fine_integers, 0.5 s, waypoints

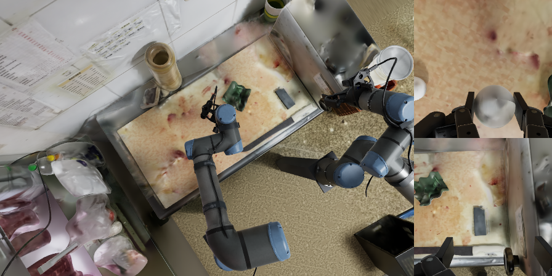R 377 -387 420, 45 0 -89, -1 -100 -1, 88. L 532 12 139, 3 1 -100, 50 -86 0, 45. Camera 448 141 1447, 4 -2 -100, -55 -84 0
37739,-38748,41966,-30489,153,-7257,8760,53175,1215,13864,-30273,-8171,-521,4506

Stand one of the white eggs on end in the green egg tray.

37739,-38747,41968,-30489,153,-7257,8760,54643,-13485,14426,-28981,-7914,-5142,4330
